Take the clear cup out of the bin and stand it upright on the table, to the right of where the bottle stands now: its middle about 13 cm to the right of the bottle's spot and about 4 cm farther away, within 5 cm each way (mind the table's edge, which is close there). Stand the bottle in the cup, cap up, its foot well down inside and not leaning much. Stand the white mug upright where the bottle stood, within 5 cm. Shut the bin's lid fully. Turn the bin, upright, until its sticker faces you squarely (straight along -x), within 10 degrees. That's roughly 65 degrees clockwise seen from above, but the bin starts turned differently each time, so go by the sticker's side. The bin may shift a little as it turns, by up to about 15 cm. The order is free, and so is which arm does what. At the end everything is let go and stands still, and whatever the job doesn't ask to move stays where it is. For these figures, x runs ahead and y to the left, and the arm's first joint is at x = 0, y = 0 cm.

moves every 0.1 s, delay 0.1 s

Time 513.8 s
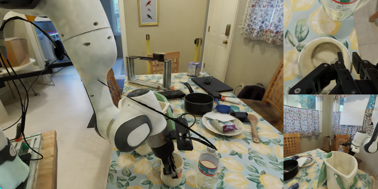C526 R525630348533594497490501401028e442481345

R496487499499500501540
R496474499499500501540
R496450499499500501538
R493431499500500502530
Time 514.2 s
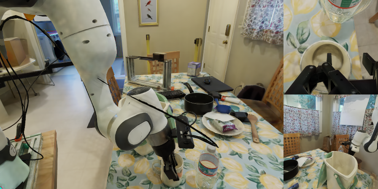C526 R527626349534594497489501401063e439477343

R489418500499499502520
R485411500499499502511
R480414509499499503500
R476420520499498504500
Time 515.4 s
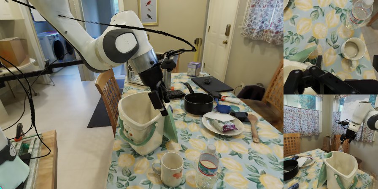C526 R520578376540591490475501403083e406456344

R489498539498510496500
R491498534498508497500
R493500536498508498500
R494502538498508498500
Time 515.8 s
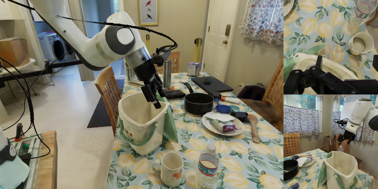C526 R517576387543589486468501405083e406456346

R495504543498509497500
R496506537499507498500
R496507539499507498500
R496507540498508497500
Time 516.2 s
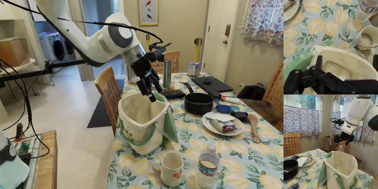C526 R515576399546587483461502408083e408457350

R496506544498509497500
R496506538498507498500
R496506540498507498500
R496506541498508497500
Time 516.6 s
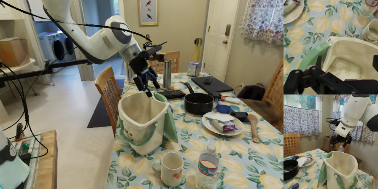C526 R513577410548585478455503411083e411459354

R495507545498509497500
R496507539498507498500
R496508540498508498500
R496507541498508498500
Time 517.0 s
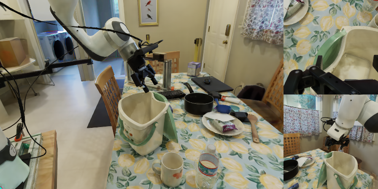C526 R511577422549583474448504415083e414462360

R495507546498509497500
R495508539498507498500
R495509541498507498500
R495510542498508498500
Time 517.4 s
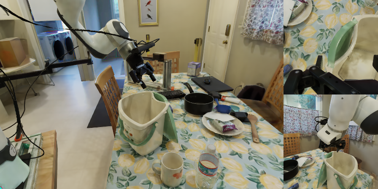C526 R509577434551581470442506418083e418467367

R495511546498509497500
R495511539498508498500
R495517539498509498500
R495523539498510497500
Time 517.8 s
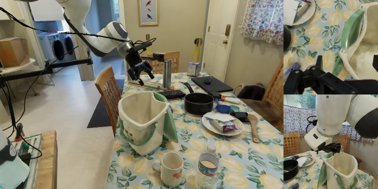C526 R507579445552578466437508423083e421473375

R496527542497511496500
R497525535497509497500
R498534529497511496500
R500541523497513496500
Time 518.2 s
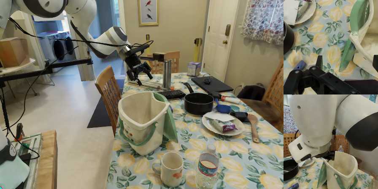C526 R505584455552575460430511429083e423483385

R500547521497515495500
R500540517497511496500
R501543512497511496500
R502545506497511496500
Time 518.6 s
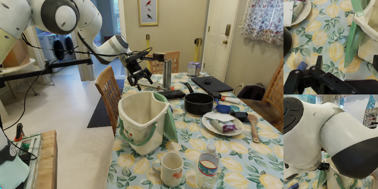C526 R505595460552572453423515438083e425495393

R502549502497512495500
R501542501497510497500
R504542496497509497500
R507540491497508498500
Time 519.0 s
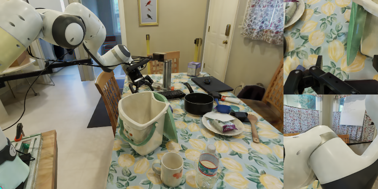C526 R506607460551568447418518445083e426506399

R509538488498508498500
R508536487498507498500
R504526491498505499500
R503521492498503500500
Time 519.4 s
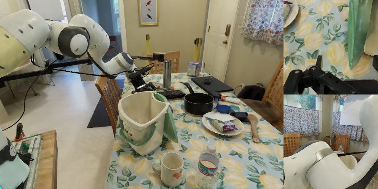C526 R510617456549566444416521451083e428513401

R502517493498503501500
R503515492498502501500
R502515492
R501515492
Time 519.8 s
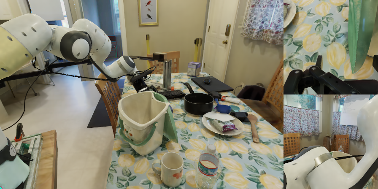C526 R512619454549565442415522452083e428517401

R501515492499502501500
R501515493
R501515493
R501514495
